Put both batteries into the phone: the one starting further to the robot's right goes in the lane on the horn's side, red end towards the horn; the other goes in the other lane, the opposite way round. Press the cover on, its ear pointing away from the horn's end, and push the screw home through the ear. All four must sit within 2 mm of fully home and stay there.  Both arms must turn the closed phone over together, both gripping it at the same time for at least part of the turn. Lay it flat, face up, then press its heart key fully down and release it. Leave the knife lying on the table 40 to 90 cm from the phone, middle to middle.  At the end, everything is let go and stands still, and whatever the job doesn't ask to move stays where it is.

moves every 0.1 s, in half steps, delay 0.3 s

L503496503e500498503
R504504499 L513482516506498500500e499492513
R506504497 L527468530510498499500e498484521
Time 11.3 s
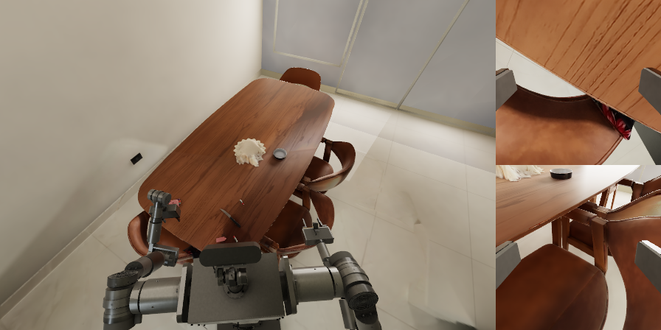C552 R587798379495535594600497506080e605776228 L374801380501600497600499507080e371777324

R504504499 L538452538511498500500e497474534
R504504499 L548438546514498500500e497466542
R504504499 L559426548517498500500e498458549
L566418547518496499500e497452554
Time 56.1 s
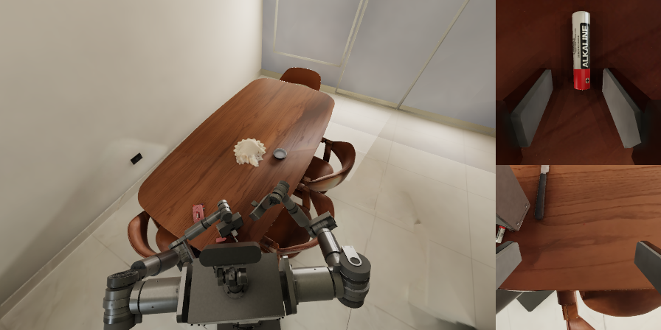C552 R503781384470592524562501578079e579767350 L469822362514596478416499446032e400773333

L500500500500500500489
L500500500500500500489
L500500500500500500490
L500500500500500500492
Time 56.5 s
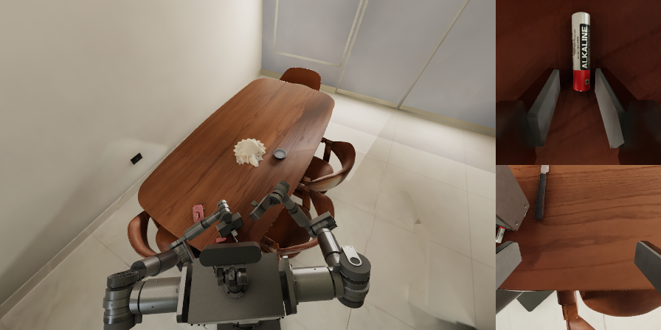C552 R503781384470592524562501578079e579767350 L469823362514596478416500446021e399773332

L500500500500500500494
L500500500500500500495
L500500500500500500495
L500500500500500500495
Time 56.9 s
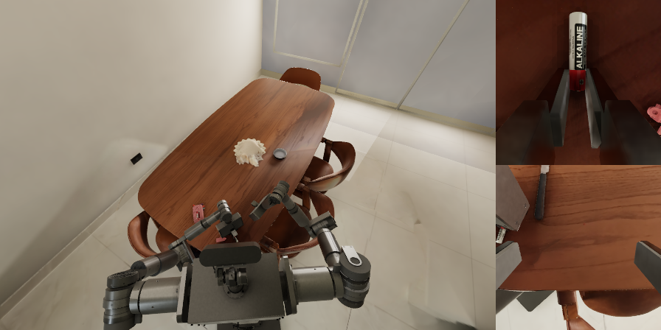C552 R503781384470592524562501578079e579767350 L469823362514596478416500446009e399773332

L500486500500500500505
L500470500
L482452513
L463438522
L456434527
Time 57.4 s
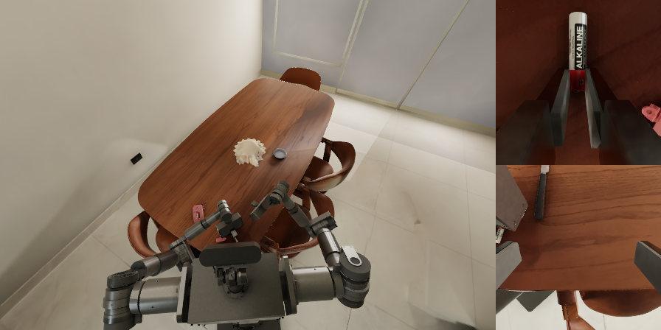C552 R503781384470592524562501578079e579767350 L469821361514596477416499446009e399773333

L456434529
L474462520496462507500e486484517
L494490508491424517500e503500500
L500500500489420520500
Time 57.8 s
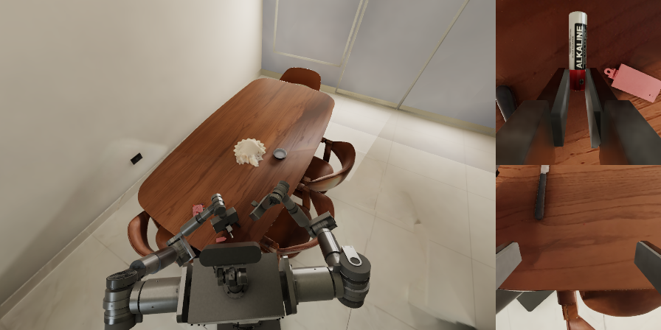C552 R503781384470592524562501578079e579767350 L462809365514596477416499446009e397770336

L504500499489420517500
L506498497487418515500
L506498494487418515500e507504496
L507500496487420515500e499498501
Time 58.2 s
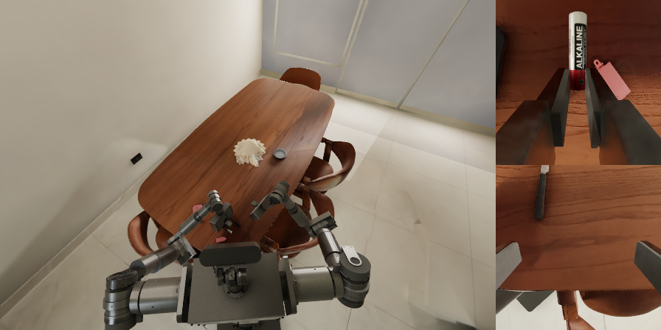C552 R503781384470592524562501578079e579767350 L459806367513597479457486411009e397769337

L497502503489420520500
L501500501487418518500
L507498496487420515500e514504492
L507498496487420515500e507502496
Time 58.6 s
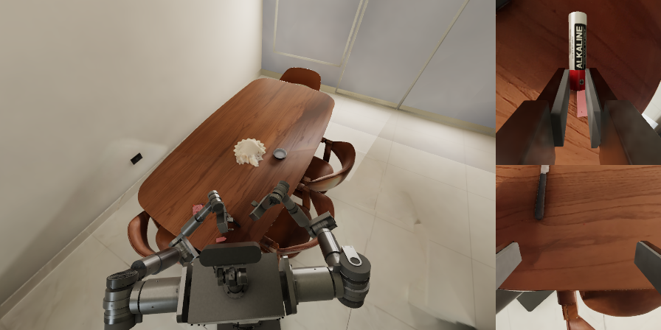C552 R503781384470592524562501578079e579767350 L459805367514597478522476406009e401771334

L497500500487420518500
L503500500493456510500
L509500497500494500500e499500501
Le490498504
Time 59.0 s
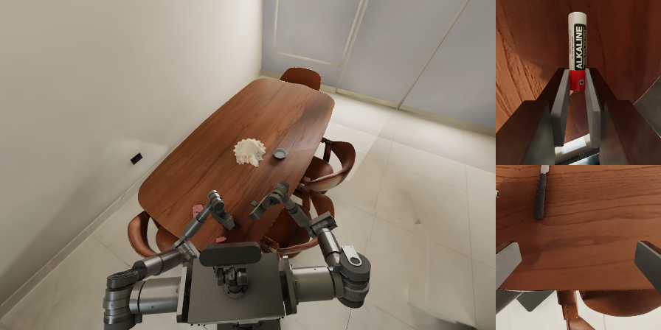C552 R503781384470592524562501578079e579767350 L459805367514597478578476442009e405772332

hold
hold
hold
L487502507500494503500e489498506
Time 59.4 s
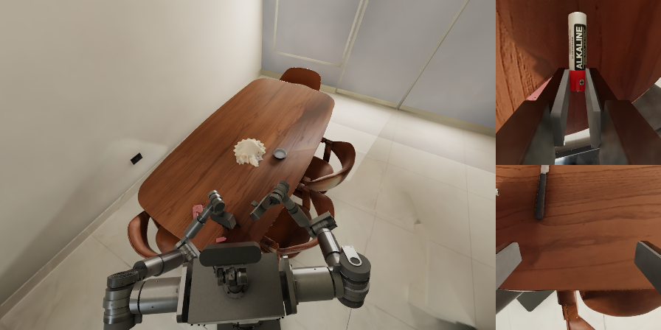C552 R503781384470592524562501578079e579767350 L460806366514597478584477452009e406772331

L455510528501480507500e457496514
L415518553504462516500e421492525
L377520571507448521500e390484530
L354514580510440521500e373474530
L343506580511438520500e367466525
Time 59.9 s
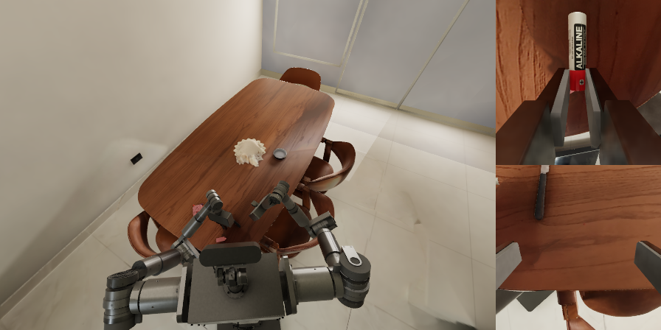C552 R503781384470592524562501578079e579767350 L454807370512597480590481462009e400772333

L350496570510444518500e378460519
L377490554508456514500e404462514
L422490532506474509500e441474505
L466496511503490506500e476490501
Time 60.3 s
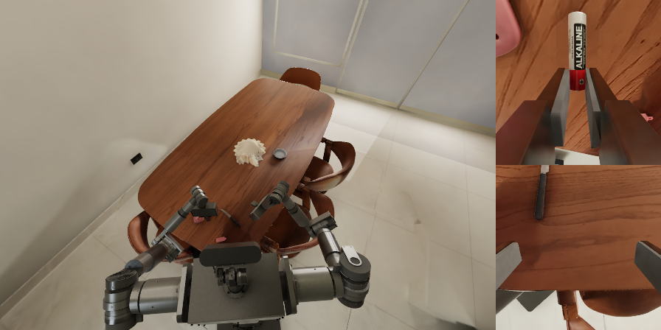C552 R503781384470592524562501578079e579767350 L425809386505599490600495505009e377767338

L491498503
hold
hold
hold
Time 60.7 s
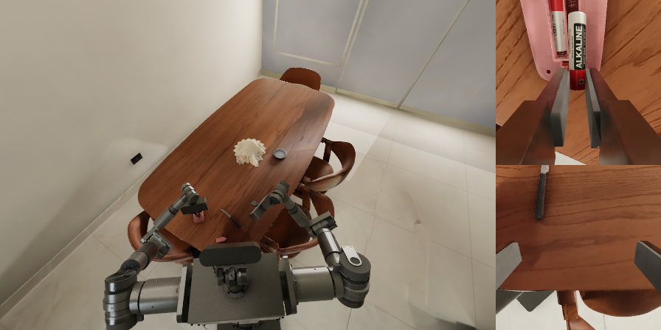C552 R503781384470592524562501578079e579767350 L412808392501600494598501521009e365762340

L497514500e497504494
L490538501e493512487
L487542501497498500500e492512486
L492522497e496506493
L496504499
hold
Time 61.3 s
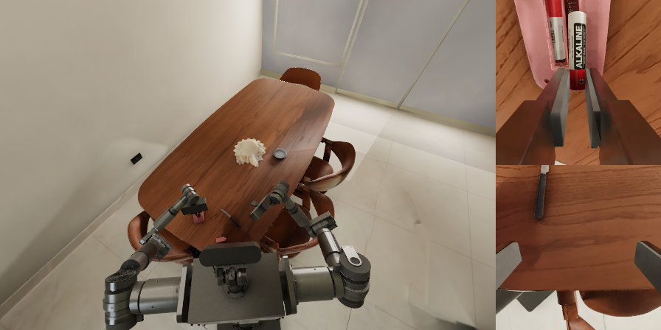C552 R503781384470592524562501578079e579767350 L411812392501600495598500522009e364763339

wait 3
L503500500e501502499
L507500499e501502499
L509498497e501502499
L504498499e500502497
hold
hold
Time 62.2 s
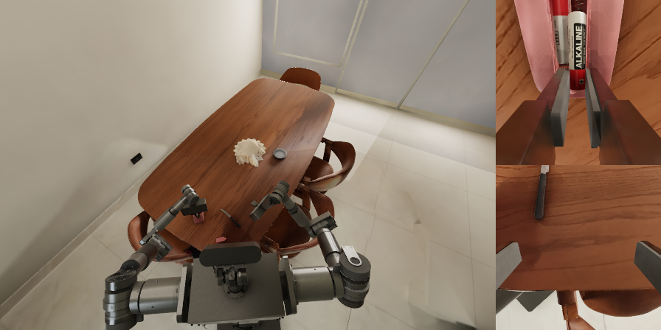C552 R503781384470592524562501578079e579767350 L410814392501600494597501522009e364764338

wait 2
L499506499
L499510499501500499500
L497510497
L499508501
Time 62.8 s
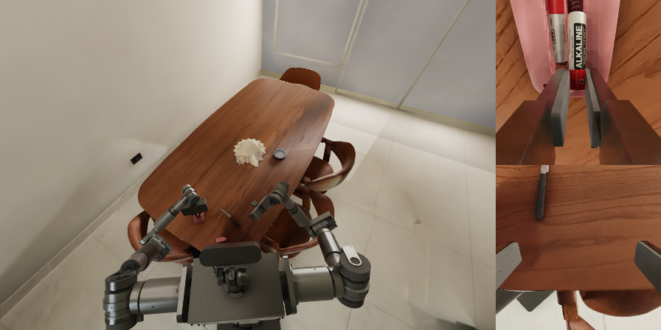C552 R503781384470592524562501578079e579767350 L411814392501600494597501522009e364764338

L500504506
L500500506
L499500507
L499500507
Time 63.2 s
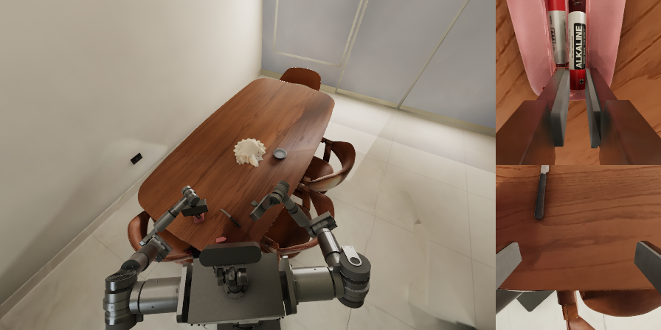C552 R503781384470592524562501578079e579767350 L411816392501600494597500522009e364765337

hold
hold
hold
L500500500501500501514
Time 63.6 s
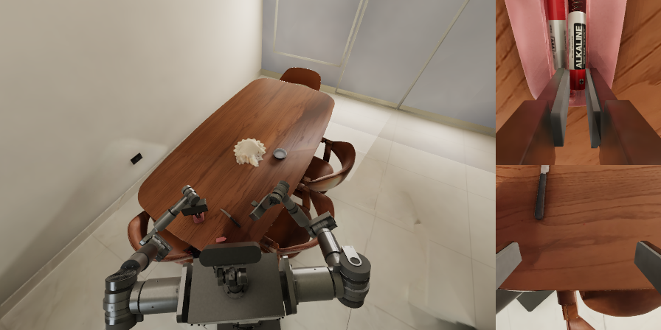C552 R503781384470592524562501578079e579767350 L411816393501600494597500522009e364764338

L500500500501500501507
hold
hold
hold
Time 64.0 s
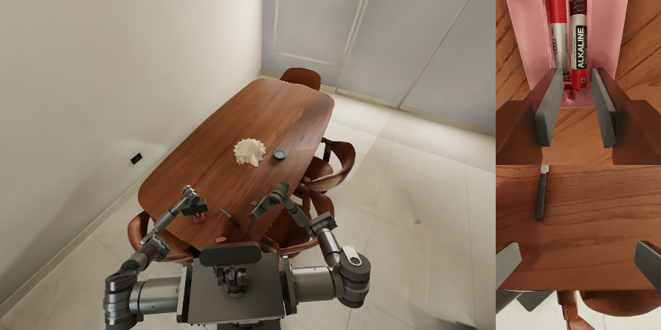C552 R503781384470592524562501578079e579767350 L410816393501600495597501522018e364764338

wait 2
L499496501506500500500
L497490503511500503500
L492492497507500501500
L489494494
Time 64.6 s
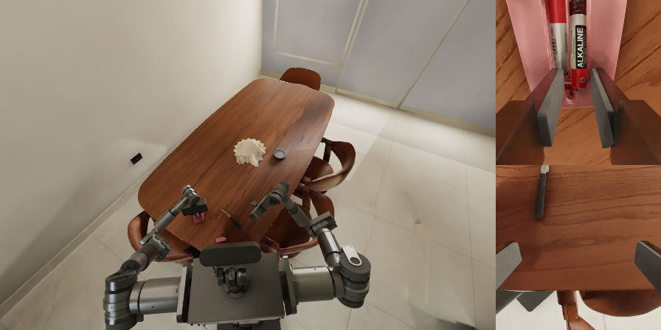C552 R503781384470592524562501578079e579767350 L411815394501600496597500522017e364764338

L490496499
hold
hold
hold
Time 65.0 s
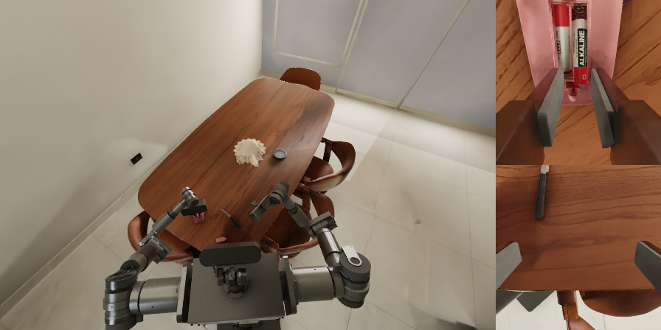C552 R503781384470592524562501578079e579767350 L410814394500600500598500522017e362765336

L500504503499500501483
L500506506499500501483
L497506511
L499506513
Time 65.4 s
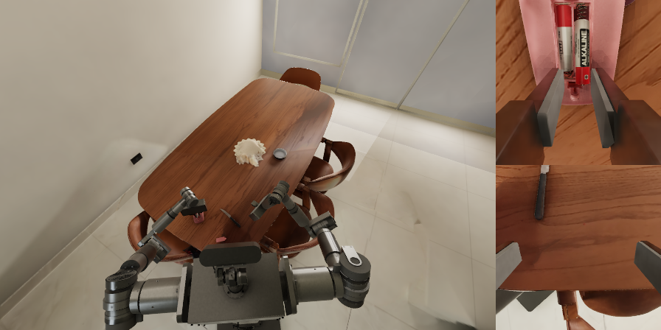C552 R503781384470592524562501578079e579767350 L409814394500600500597500522008e362765336

L497504511
L499504510
L499508504
L496510499
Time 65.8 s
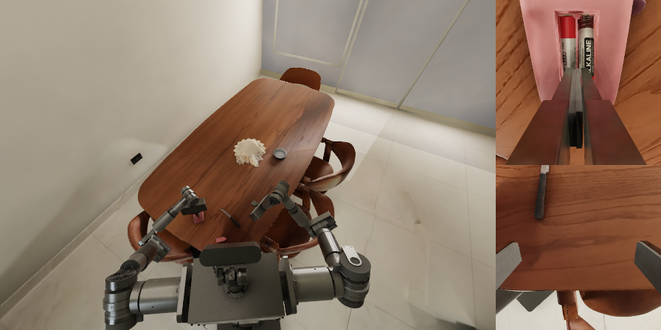C552 R503781384470592524562501578079e579767350 L409815395499600499597501522000e362764337

L497514497
L500518497
L500512497
L499504499
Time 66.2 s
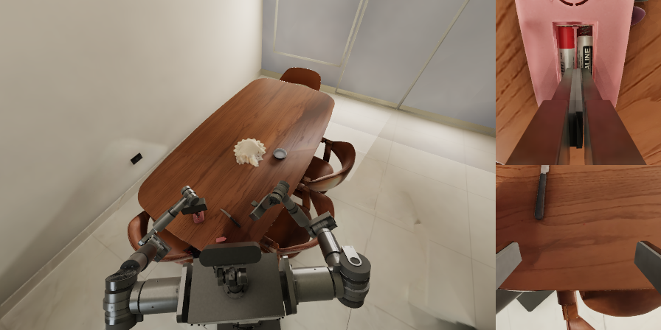C552 R503781384470592524562501578079e579767350 L409817396500600500597500522000e362764337

L500484500
L500466500
L500450500500500500540
L500438503500500500540
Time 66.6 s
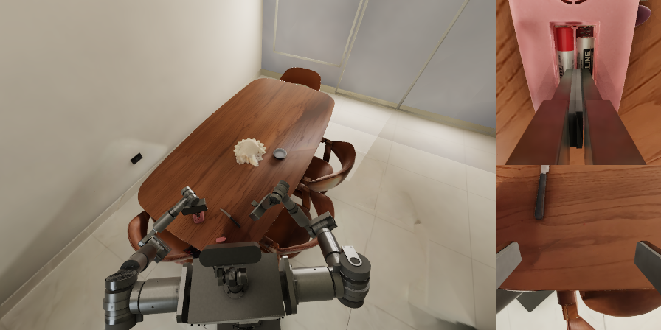C552 R503781384470592524562501578079e579767350 L408818396500600499597500522000e362764337

L501462504500500500527
L501488504501500499505
hold
hold
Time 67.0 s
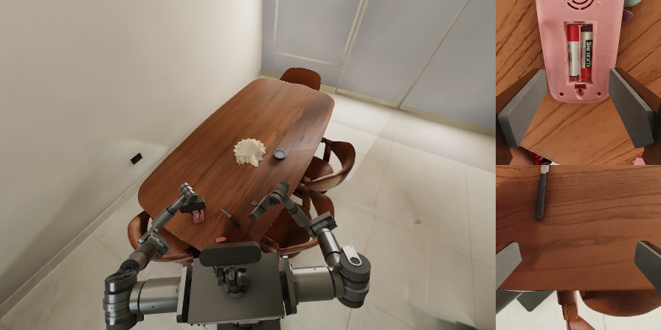C552 R503781384470592524562501578079e579767350 L408808396499600499597501522041e362762339

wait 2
L503502500500498500500e503502500
L510506493500492500500e509508497
L520510486501486501500e517516492
L528514480501482501500e526522489
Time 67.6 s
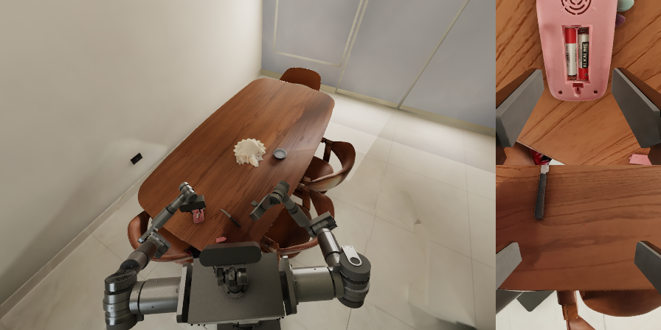C552 R503781384470592524562501578079e579767350 L408807396500600499597501522044e363761340

L537518472500476500500e534528483
L545520466499470499500e541534479
L553520462500468497500e545538475
L557520458500464497500e550540471
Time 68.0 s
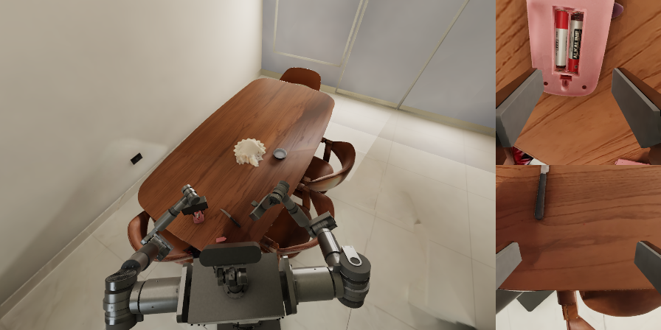C552 R503781384470592524562501578079e579767350 L412810393499600500594501535044e367765338

L560518452500458497500e554540466
L561514451501454496500e557540461
L560512449500454494500e558538456
L560510447499452493500e560536455
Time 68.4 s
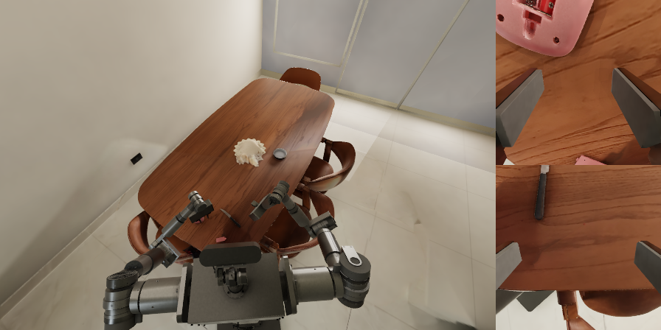C552 R503781384470592524562501578079e579767350 L422813386499600500579500561044e376772332

L558506448499450493500e560532455
L554502449499450493500e558528454
L550498451497452491500e555524454
L546496452496454493500e553520456
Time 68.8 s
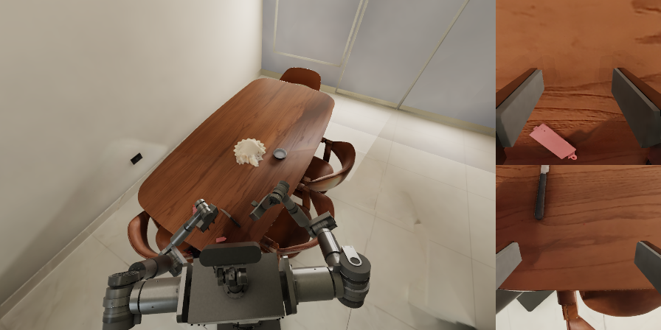C552 R503781384470592524562501578079e579767350 L434815376502600501550498586044e388780324

L540496458496456493500e548516458
L534496463496460493500e543514461
L527494468497466494500e536510468
L521494473497472494500e528508472
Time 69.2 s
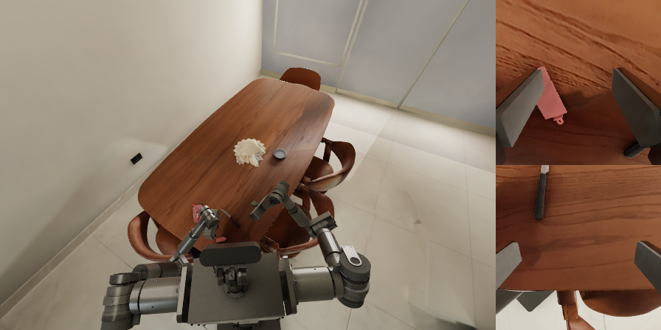C552 R503781384470592524562501578079e579767350 L443815366505600501514498599044e399785315

L516496479496480496500e521504479
L510498487499488499500e513502490
L504500496e504502496
hold
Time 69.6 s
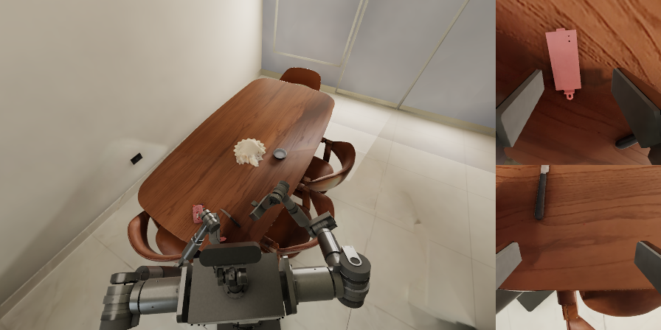C552 R503781384470592524562501578079e579767350 L448813360509600501489500599044e406787309

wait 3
L500518500e497506489
L494556497500496500500e490516465
L492564491e488518459
L493536490e493510479
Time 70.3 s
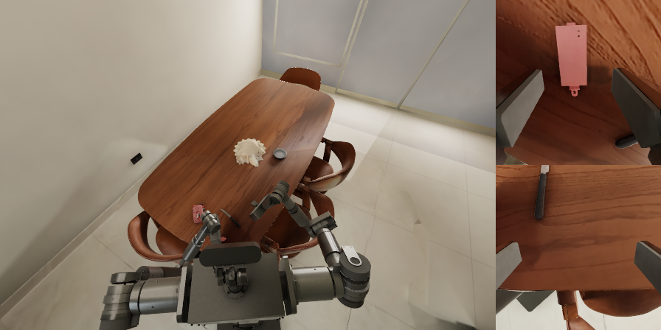C552 R503781384470592524562500578079e579767350 L448814359509600501485500599044e407787307

L497508497
hold
hold
hold
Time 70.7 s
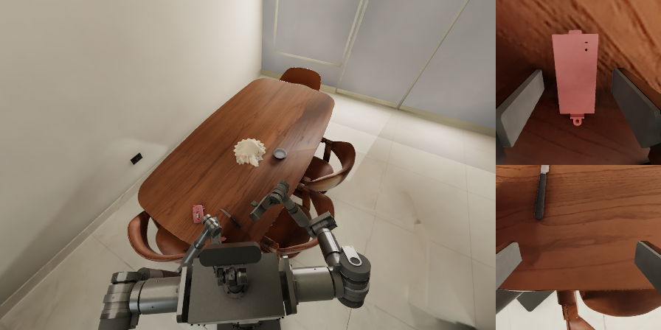C552 R503781384470592524562500578079e579767350 L448822358509600501484500599044e406790301

L501502499e501500499
L504502496e503500497
L504502496501498501500e503500497
Le501500499
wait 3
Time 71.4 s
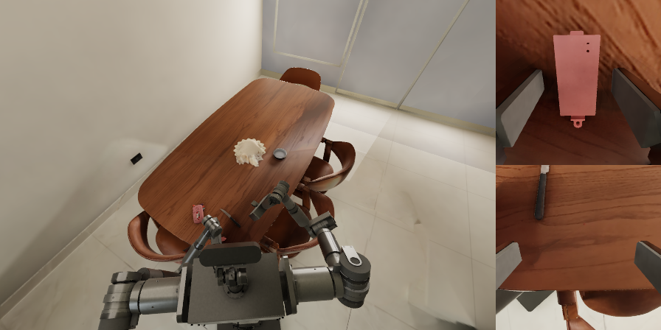C552 R503781384470592524562500578079e579767350 L448823358508600502483500599044e406790301

hold
L500500500500500500495
L500500500500500500495
L500500500500500500489
L500500500500500500489
L500500500500500500489
